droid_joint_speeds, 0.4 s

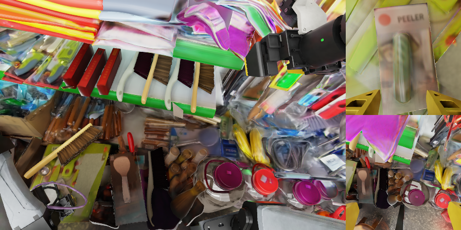R joints -13 76 98 -84 -7 -10, 270 -275 311, 48 1 -88, -2 -100 -3, 93. L joints 23 174 30 78 1 3, 202 312 -264, 38 14 -91, 34 -94 0, 45. Camera 49 16 537, 51 -23 -83, -22 -97 13

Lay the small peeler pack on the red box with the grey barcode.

[0.00, 0.00, 0.00, 0.00, 0.00, 0.00, 0.00, 0.00, 0.03, 0.05, -0.02, 0.00, 0.00, 0.51]
